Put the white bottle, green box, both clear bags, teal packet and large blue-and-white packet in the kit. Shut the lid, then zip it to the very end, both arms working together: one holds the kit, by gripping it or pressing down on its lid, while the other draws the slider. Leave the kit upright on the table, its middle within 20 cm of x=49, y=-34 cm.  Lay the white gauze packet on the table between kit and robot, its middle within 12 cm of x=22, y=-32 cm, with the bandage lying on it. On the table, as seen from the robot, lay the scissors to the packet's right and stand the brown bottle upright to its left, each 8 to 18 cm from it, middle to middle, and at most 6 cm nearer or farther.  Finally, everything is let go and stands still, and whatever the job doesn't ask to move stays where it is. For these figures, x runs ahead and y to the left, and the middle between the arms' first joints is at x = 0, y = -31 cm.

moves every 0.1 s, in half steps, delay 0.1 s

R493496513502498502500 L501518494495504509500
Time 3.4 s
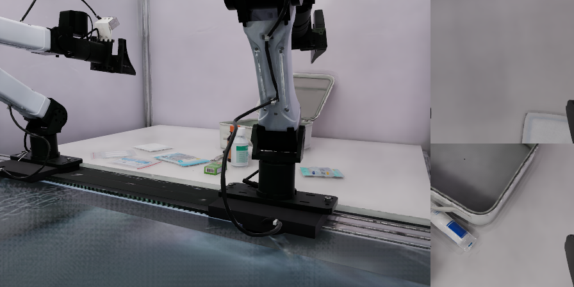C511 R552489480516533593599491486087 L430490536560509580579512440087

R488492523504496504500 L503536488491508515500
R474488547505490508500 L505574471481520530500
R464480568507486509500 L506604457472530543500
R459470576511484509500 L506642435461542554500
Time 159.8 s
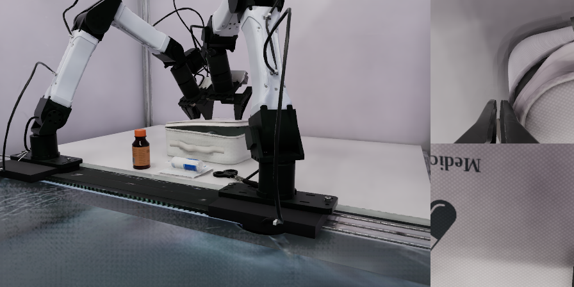C511 R510533505524588542588498453085 L490536552546583530559497420000

R499530486490500501500 L499490528507518493500
R501530486490500501500 L498486520513538485500
R499530486490500501500 L496486516516554478500
R501530486490500501500 L490486503517570472500
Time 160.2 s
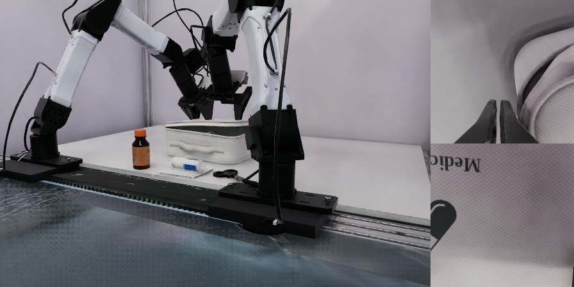C511 R510533505524587542588498453085 L488536553549582528553497415000

R501530486490500501500 L492474497521580468500
R501530486490500501500 L497468494522586462500
R499530486490500501500 L497468490524588462500
R501530486490500501500 L500472484524590460500
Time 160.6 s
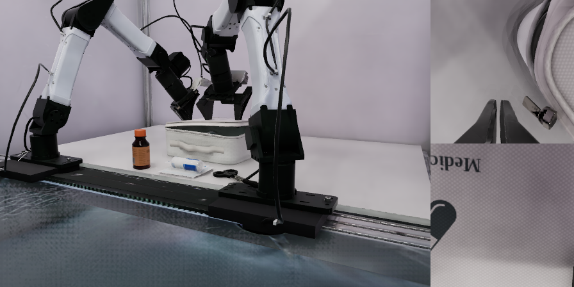C511 R510533505524587542588498453085 L483536551564575513525496403000

R501530486490500501500 L500476476522592460500
R501530486490500501500 L501478468520590462500
R499530486490500501500 L501480464518586462500
R501530486490500501500 L498488460515578468500
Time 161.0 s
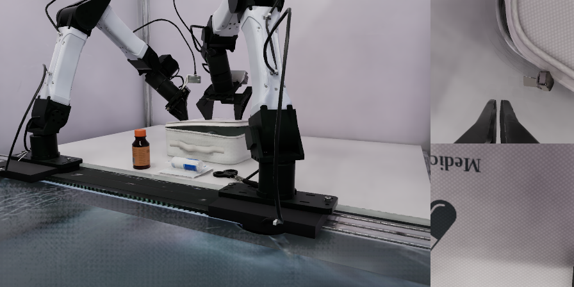C511 R510533505524587542588498453085 L480534549576564494488505401000

R499530486490500501500 L501492464509570471500
R501530486490500501500 L503496472506558475500
R501530486490500501500 L504498476502548478500
R501530486490500501500 L500500476500540482500
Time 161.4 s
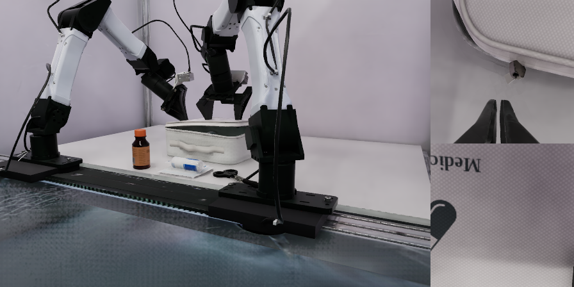C511 R510533505524587542588498453085 L479533546578558475460515409000

R499530486490500501500 L500498478498534484500
R501530486490500501500 L501498486497526486500
R501530486490500501500 L501498488495520486500
R499530486490500501500 L499500490493512489500
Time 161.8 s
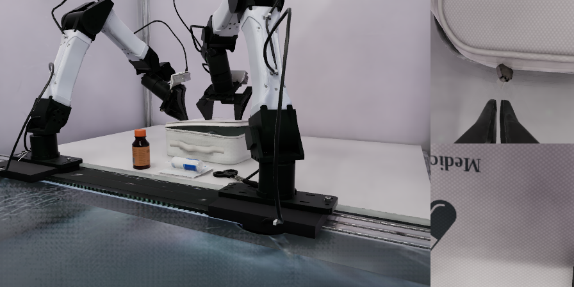C511 R510533505524587542588498453085 L479532544576555466449520416000

R501530486490500501500 L499502492491508491500
R499530486490500501500 L501502492489506493500
R501530486490500501500 L501502492489506493500
R501530486490500501500 L501502494491504495500
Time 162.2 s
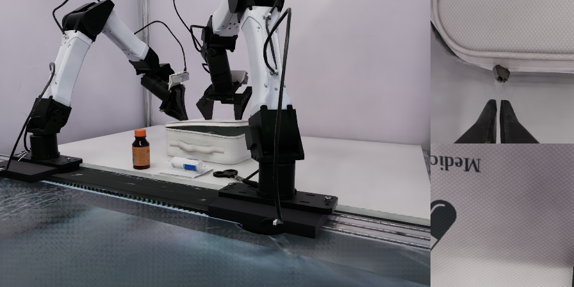C511 R510533505524587542588498453085 L478532544576554464447520418000

R499530486490500501500 L502498496493502495500
R501530486490500501500 L502496498
R501530486490500501500 L502496500
R499530486490500501500
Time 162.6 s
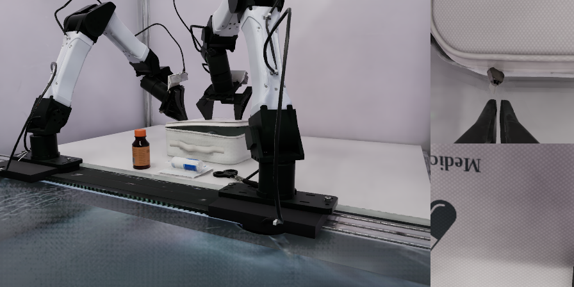C511 R510533505524587542588498453085 L478532543577550461446519418000

R499530486490500501500
R501530486490500501500
R501530486490500501500
R501530486490500501500
R501530486490500501500 L500502502500500502528
R499530486490500501500 L500502502500500502528
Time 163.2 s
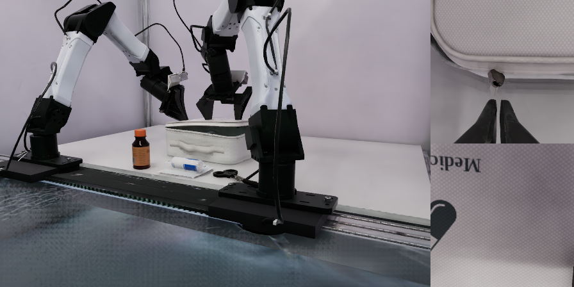C511 R510533505524587542588498453085 L479532543577550461446519418002

R501530486490500501500 L500502502500500502524
R501530486490500501500
R501530486490500501500
R499530486490500501500
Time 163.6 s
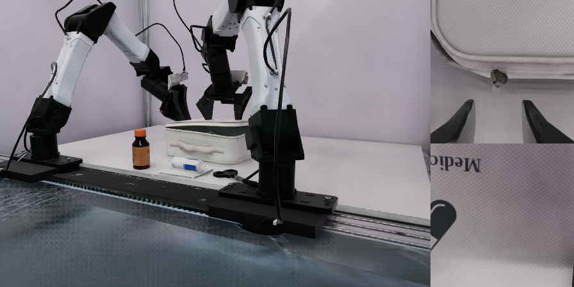C511 R510533505524587542588498453085 L479532543577550461446519418027

R501530486490500501500
R501530486490500501500 L504504502
R501530486490500501500 L510506503
R501530486490500501500 L516506498
